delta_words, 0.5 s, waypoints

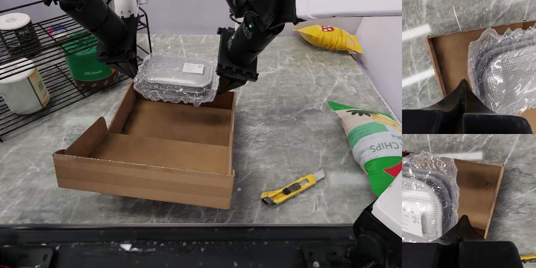R 53 365 475, -26 84 47, 96 28 4, 0. L -129 359 507, 36 84 41, 93 -27 -27, 0. Camera 495, 2 73 68, 100 -3 0

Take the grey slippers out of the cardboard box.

R right 98 up 34 away 35 tipaway 17 cw 20 tipright 4 L right 141 up 23 away 80 tipaway 14 cw 23 tipright 7 open 1
